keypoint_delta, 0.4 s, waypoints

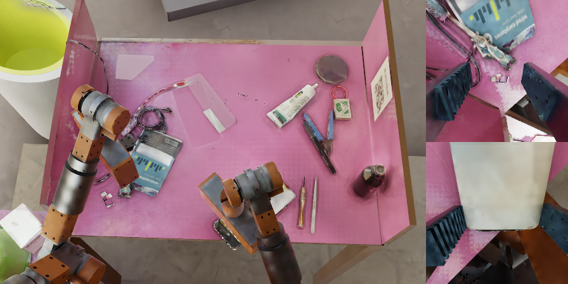R 47 1124 271, 6 100 5, 64 0 -77, 74. L -208 1081 383, 3 100 -8, 59 -9 -80, 51. Camera 1166, 0 92 38, 100 0 0

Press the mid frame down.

R489504488524500468472500532 L498500501507499495502501502
